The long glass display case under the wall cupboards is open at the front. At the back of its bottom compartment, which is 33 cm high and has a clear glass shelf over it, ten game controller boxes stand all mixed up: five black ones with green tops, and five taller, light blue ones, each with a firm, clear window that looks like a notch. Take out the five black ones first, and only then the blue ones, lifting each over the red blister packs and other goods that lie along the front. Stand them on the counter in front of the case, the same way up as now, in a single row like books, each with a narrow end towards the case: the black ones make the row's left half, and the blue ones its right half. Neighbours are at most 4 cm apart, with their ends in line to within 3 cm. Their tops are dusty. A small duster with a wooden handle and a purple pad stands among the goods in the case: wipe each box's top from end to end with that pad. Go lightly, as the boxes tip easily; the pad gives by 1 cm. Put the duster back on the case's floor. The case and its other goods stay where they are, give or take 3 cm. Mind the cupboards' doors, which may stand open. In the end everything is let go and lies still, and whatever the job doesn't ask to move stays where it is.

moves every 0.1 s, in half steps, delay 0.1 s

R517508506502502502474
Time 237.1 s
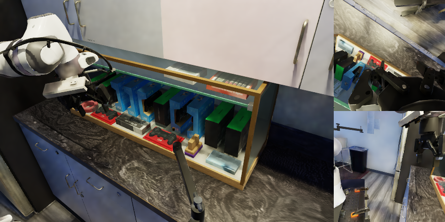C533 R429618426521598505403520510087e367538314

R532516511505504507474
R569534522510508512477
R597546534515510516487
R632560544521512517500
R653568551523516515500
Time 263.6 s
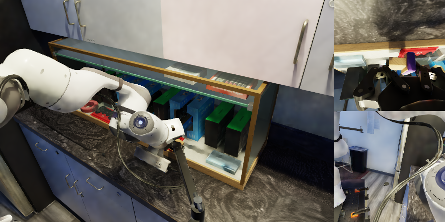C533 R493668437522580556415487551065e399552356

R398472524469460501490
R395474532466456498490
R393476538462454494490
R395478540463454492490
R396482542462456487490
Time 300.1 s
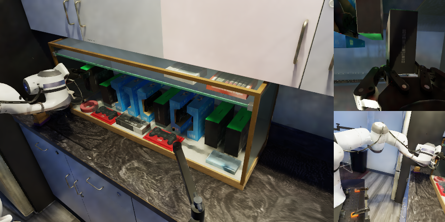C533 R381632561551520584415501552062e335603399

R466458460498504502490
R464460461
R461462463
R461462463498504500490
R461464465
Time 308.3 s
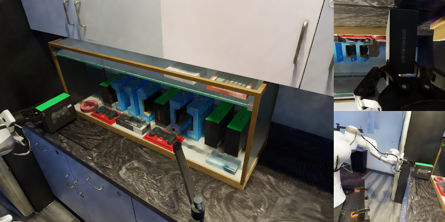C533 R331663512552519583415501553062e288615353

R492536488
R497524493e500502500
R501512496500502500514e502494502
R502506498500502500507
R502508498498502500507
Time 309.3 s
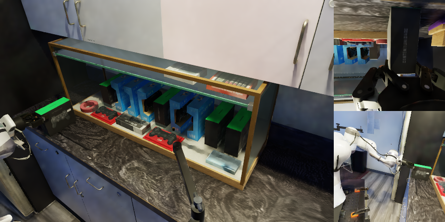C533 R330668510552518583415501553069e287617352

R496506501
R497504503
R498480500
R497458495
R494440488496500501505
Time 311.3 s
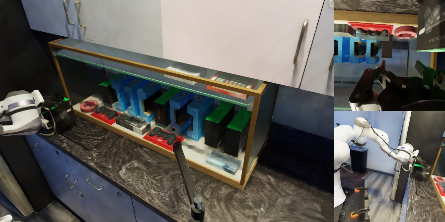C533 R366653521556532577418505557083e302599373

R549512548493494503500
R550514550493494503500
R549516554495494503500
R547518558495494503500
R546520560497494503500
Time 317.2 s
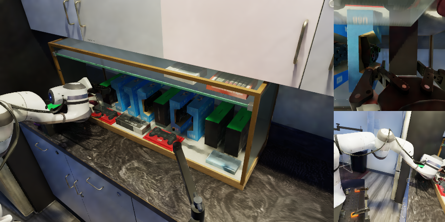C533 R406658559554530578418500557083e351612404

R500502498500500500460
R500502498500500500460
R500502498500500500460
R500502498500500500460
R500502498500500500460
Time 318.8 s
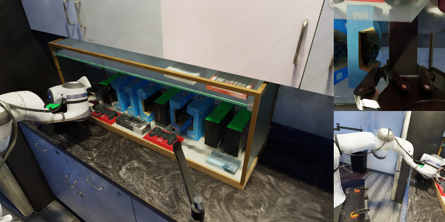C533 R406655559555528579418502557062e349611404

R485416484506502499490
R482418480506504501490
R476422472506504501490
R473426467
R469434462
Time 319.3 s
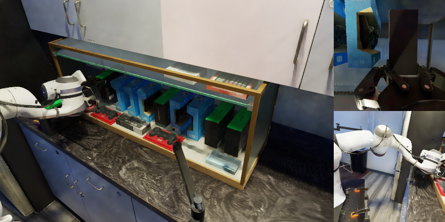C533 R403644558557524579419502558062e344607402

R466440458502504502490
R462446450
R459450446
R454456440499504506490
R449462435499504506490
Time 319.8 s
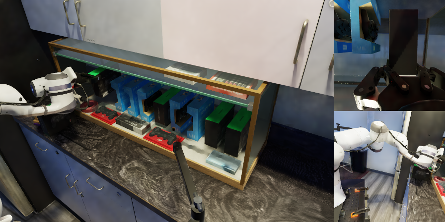C533 R396637553559522578420502560062e333602397

R446468430499504506490
R447472427497504505490
R447476425497504505490
R449480425497504505490
R452480424497504505490
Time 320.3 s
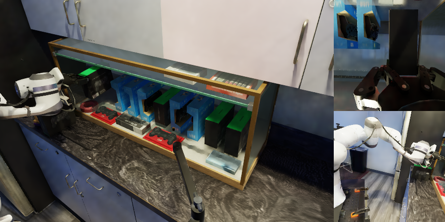C533 R385634543559523577421502561062e321597389

R452482424497504505490
R453482424497504505490
R453484424497504505490
R454484422497504505490
R452484422497504505490
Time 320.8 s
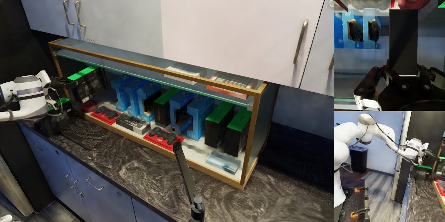C533 R375633532560525576421502561062e310593379

R450486419499504506490e453462424
R449488417e452466420
R447494414499502506490
R447498414
R449504415501500506490
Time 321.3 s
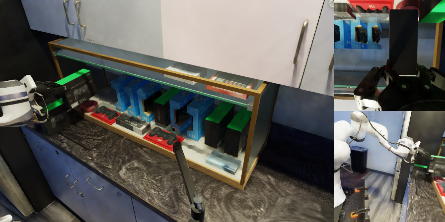C533 R364633520559526576421502561062e301590367

R451508415501500506490
R454516420501500506490
R455524424
R463538436501498504490
R469550446
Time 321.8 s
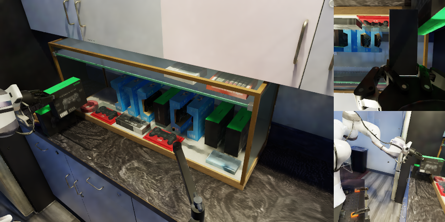C533 R354638506558528576420501560062e294590354

R480562463502498502490
R483574476
R487582487502496502490
R489584495
R488578499
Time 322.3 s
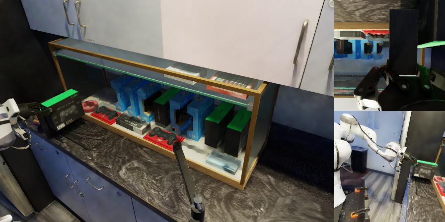C533 R351651498558530576420501560062e289597349

R489572504502496500490
R488558506
R488546510
R487526511
R487512513
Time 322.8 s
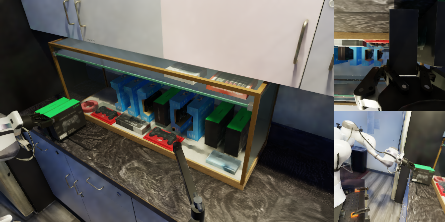C533 R351664496558529576420502560062e287606349

R489504514
R489502514
R489500514
R491500512
R496500509
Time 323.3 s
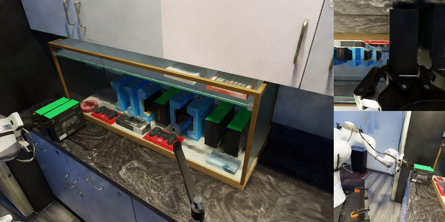C533 R349665497557529577419501559062e287608349

R500500508
R501500504
hold
hold
hold
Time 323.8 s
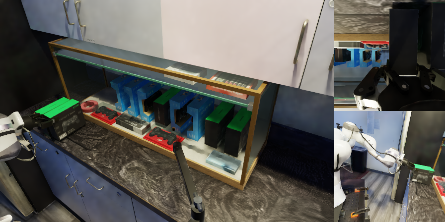C533 R349665498556529577419500559062e287609350

hold
R500508498
R501516496
R499524496
R499530496
R498524498
R498516498
R500508500500500500514
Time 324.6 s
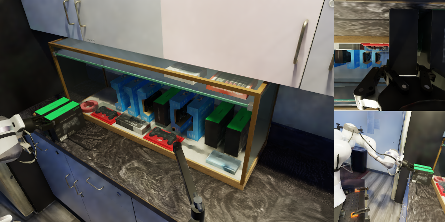C533 R349668498556529577419501559062e287611350

R500506500500500500507
R500506500500500500507
R500506498
R500506498
R500506498
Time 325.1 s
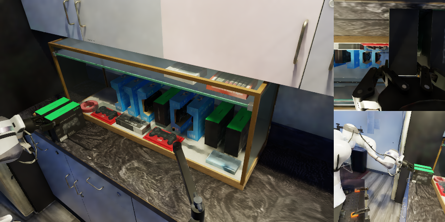C533 R349668498556529577419501559068e287612350

R498504498
R498504498
R498504498
R498504498
R494484490
R489462485
R485438476500500500505
R481422467498502500505
R483418455493508494500
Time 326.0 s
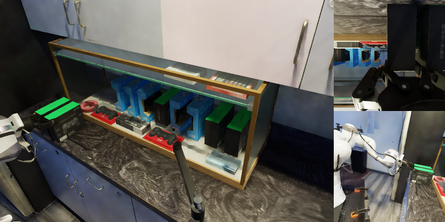C533 R347664499556527579418500558072e286610348

R488418446489514487500
R493424441477518493510
R496430438467518503510
R505448442456512521507
R510462447451504536500
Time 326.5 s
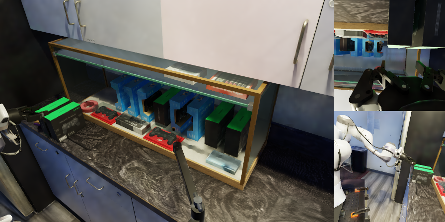C533 R343650494561527574422505563084e289595342

R515478452449498546500
R514488456448494548500
R509498461451490544500
R504500464456488541500
R497508469467490529500
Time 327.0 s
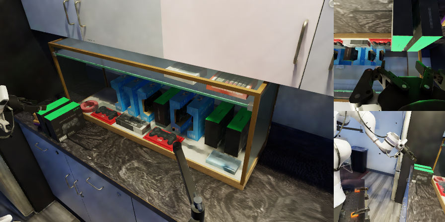C533 R346642490552554566421502561084e307564343

R492512472475492519500
R489516475481494510500
R493516478487496503500
R496516481490498500500
R502512482490498498500
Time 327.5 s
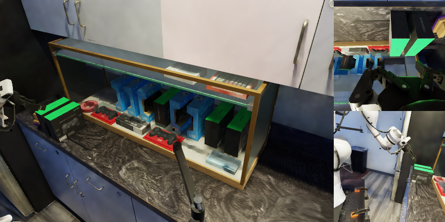C533 R345642488543565562419498559084e321552345

R503508486492498498500
R504504491
R503500495
hold
hold
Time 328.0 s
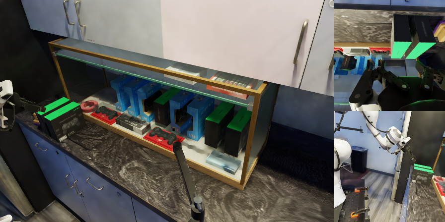C533 R345644486543567560419501558084e323551345

hold
hold
R504500501e492504500
R512502501498504498500e491506502
R527502500497506495500e489508504
R544504497495508495500e485510505
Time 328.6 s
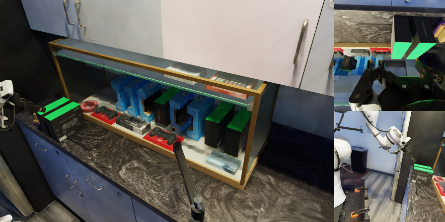C533 R346644486544568559419501558084e324550345

R561506495493512494500e480514506
R578506491491514494500e475518509
R593506486490516492500e467522509
R606506483488518491500e461528510
R616506477486520489500e456532513
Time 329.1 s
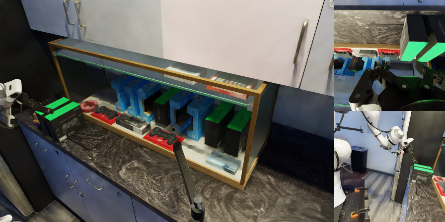C533 R358646483549571551423508563084e324551346

R623506472486522489500e452536514
R629504465486522491500e447540517
R632504458485522493500e445544516
R634500452485522493500e445546518
R633498446485520495500e444550520
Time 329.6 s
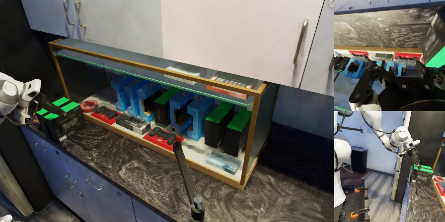C533 R380649475555576534432518571084e321554349

R630496441486520497500e444552522
R625494438488518499500e443554524
R620492439489516502500e445558527
R614488439493512503500e444560529
R607484442497510503500e446562529
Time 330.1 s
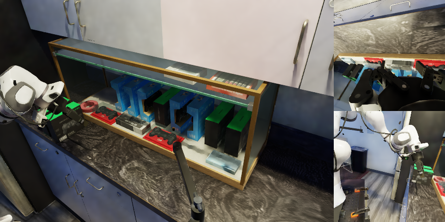C533 R402653462553583517438523575084e317559353

R601482445501508504500e448564529
R593478449503504505500e450566530
R588474454507500504500e452568532
R584468463512498501500e454570533
R580464471516496500500e454572533
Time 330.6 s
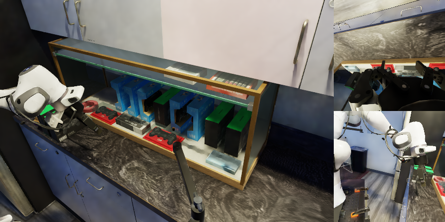C533 R418654450543589514437518576084e312565358

R575458478521492497500e458572534
R573454486524490493500e460574532
R570446491525488489500e462574532
R566442496528488486500e464572531
R565436502529486482500e466572531
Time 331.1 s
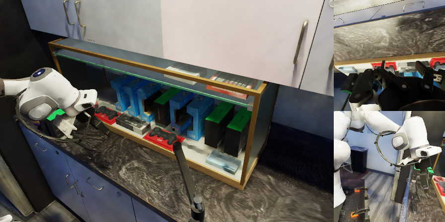C533 R428652445535589527431505573084e309572363

R562432506529486480500e471570530
R561428510528486477500e473570531
R559424511528486476500e475568529
R555422510527486473500e477566528
R551422509525488471500e478562524
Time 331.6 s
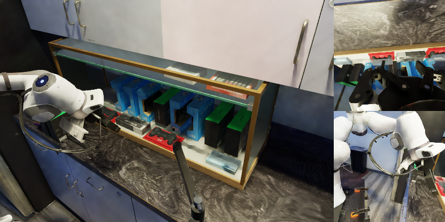C533 R436645446535582545424497565084e307578367

R545424508523490472500e479558520
R539430507520492474500e482556518
R536434506518494475500e482552516
R532440505515496477500e484546515
R528448504511498480500e485542513
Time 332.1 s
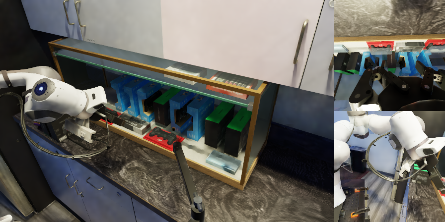C533 R441638447538573557419497558084e306583370

R522456503508500483500e488536510
R518460502507502485500
R518462502507502487500
R516464500507502487500
R516464500507502489500
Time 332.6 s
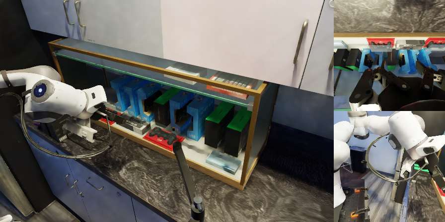C533 R442636448539571559418498557084e306584370

R515470499505502489500
R510480500502502492500
R506490499
hold
hold
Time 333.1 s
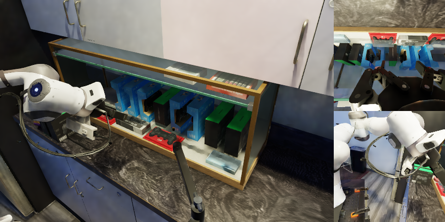C533 R444632448543567560418501557084e305587371

hold
hold
hold
hold
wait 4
R511508515500498502500
